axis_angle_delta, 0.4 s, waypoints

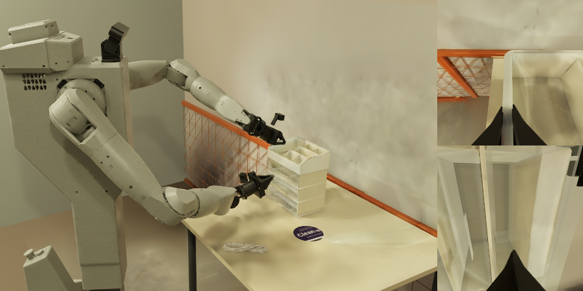R 697 149 154, 88 39 28, -25 -11 96, 0. L 771 300 253, 76 35 -55, 41 -91 0, 8. Base. Camera 351 -1609 943, 7 94 -34, 100 -7 0

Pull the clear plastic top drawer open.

right position: -3.6 -1.6 0.0; rotation: 0.49 -0.39 0.78 0.4
left rotation: 0.62 -0.19 -0.76 0.1; gripper: 0.0
